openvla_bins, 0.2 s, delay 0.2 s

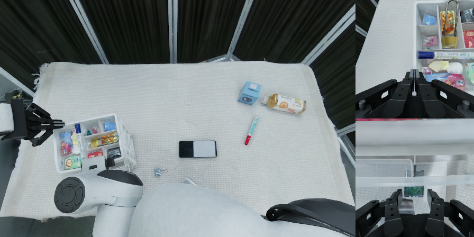R -226 239 707, -2 26 96, 97 -23 9, 43. L -382 19 620, 41 1 91, 22 97 -11, 1. Camera 851, 1 -36 -93

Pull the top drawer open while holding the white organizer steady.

128 127 125 128 128 128 130 128 128 128 128 128 128 0
